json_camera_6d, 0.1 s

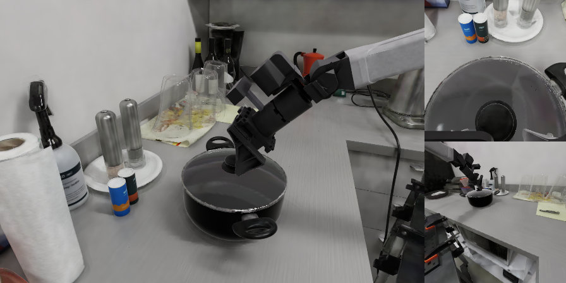R 71 48 606, -67 54 51, 28 -45 85, 73. Camera 475, 1 -88 -48
{"arm": {"position": [0.071, 0.048, 0.606], "rotation": [-0.690, -0.709, -0.145, 0.284, -0.449, 0.847], "gripper": 0.073}}

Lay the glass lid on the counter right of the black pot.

{"arm": {"position": [0.056, 0.036, 0.604], "rotation": [-0.658, -0.735, -0.167, 0.284, -0.447, 0.848], "gripper": 0.073}}
